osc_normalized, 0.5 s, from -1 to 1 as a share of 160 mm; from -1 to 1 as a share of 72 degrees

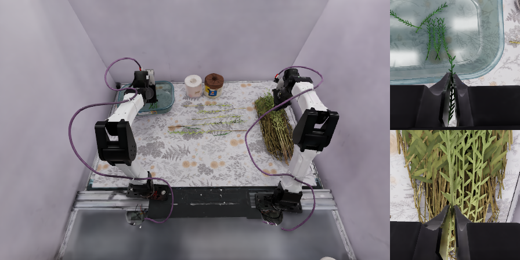R 475 -329 98, 37 1 -93, 7 -100 2, 6. L 449 341 156, 72 8 -69, 11 -99 -1, 4. Camera -145 41 850, 51 7 -86, 9 -100 -3

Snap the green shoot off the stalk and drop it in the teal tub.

[-0.004, 0.019, -0.107, -0.001, -0.004, 0.000, 1.00, 0.388, 0.419, -0.423, 0.001, 0.012, 0.053, 1.00]
